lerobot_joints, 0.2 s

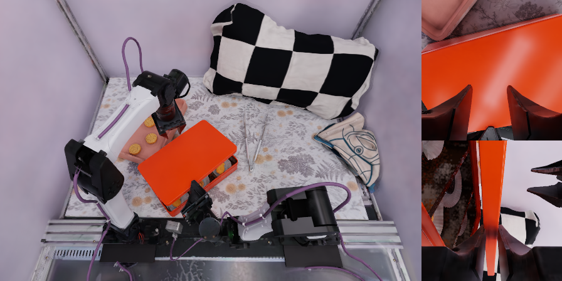R joints 93 110 37 59 53 -80, 135 86 117, 76 63 -13, 10 9 99, 16. L joints -27 101 100 -80 -11 -52, 302 159 194, 25 11 -96, 43 -90 0, 40. Camera -123 11 857, 51 2 -86, 1 -100 -2
{"right_j1.pos": 92.5, "right_j2.pos": 109.5, "right_j3.pos": 37.2, "right_j4.pos": 58.9, "right_j5.pos": 52.8, "right_j6.pos": -79.6, "right_grip.pos": 18, "left_j1.pos": -27.1, "left_j2.pos": 100.8, "left_j3.pos": 100.0, "left_j4.pos": -79.6, "left_j5.pos": -11.2, "left_j6.pos": -51.9, "left_grip.pos": 44}

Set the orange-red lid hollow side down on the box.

{"right_j1.pos": 93.2, "right_j2.pos": 113.1, "right_j3.pos": 37.2, "right_j4.pos": 65.2, "right_j5.pos": 56.1, "right_j6.pos": -78.8, "right_grip.pos": 0, "left_j1.pos": -26.5, "left_j2.pos": 102.1, "left_j3.pos": 102.0, "left_j4.pos": -82.0, "left_j5.pos": -10.2, "left_j6.pos": -55.6, "left_grip.pos": 44}
